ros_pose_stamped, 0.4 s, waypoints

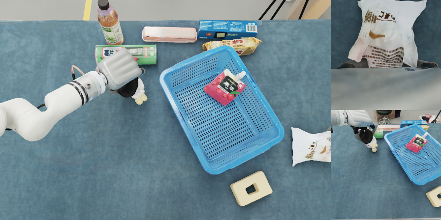R 279 -535 48, 1 27 -96, 100 8 3, 54, tips -12 90 127, -27 139 144, -30 80 95, -44 83 74, -59 83 63. L 450 99 138, 0 0 -100, 62 -78 0, 64, tips -1 86 130, 13 144 148, 25 82 91, 38 85 75, 54 87 61. Camera 167 -4 841, 27 -2 -96, 0 -100 2
right_pose: {position: {x: 0.2794, y: -0.5351, z: 0.0483}, orientation: {x: -0.670, y: -0.729, z: -0.105, w: 0.090}}
right_gripper: {position: 0.0537}
right_thumb: {thumb_x: -0.0122, thumb_y: 0.0902, thumb_z: 0.1266}
right_index: {index_x: -0.0267, index_y: 0.1391, index_z: 0.1443}
right_middle: {middle_x: -0.0298, middle_y: 0.0805, middle_z: 0.0947}
right_ring: {ring_x: -0.0444, ring_y: 0.0829, ring_z: 0.0744}
right_little: {little_x: -0.0589, little_y: 0.0827, little_z: 0.0627}
left_pose: {position: {x: 0.4495, y: 0.0991, z: 0.1381}, orientation: {x: -0.945, y: -0.328, z: -0.002, w: 0.001}}
left_gripper: {position: 0.0639}
left_thumb: {thumb_x: -0.0007, thumb_y: 0.0860, thumb_z: 0.1300}
left_index: {index_x: 0.0128, index_y: 0.1444, index_z: 0.1475}
left_middle: {middle_x: 0.0248, middle_y: 0.0820, middle_z: 0.0914}
left_ring: {ring_x: 0.0378, ring_y: 0.0851, ring_z: 0.0747}
left_little: {little_x: 0.0541, little_y: 0.0865, little_z: 0.0606}

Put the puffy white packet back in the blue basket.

right_pose: {position: {x: 0.2825, y: -0.5268, z: 0.0963}, orientation: {x: -0.666, y: -0.733, z: -0.105, w: 0.090}}
right_gripper: {position: 0.0043}
right_ring: {ring_x: -0.0444, ring_y: 0.0830, ring_z: 0.0744}
left_pose: {position: {x: 0.4495, y: 0.0989, z: 0.1381}, orientation: {x: -0.945, y: -0.328, z: -0.002, w: 0.001}}
left_gripper: {position: 0.0181}
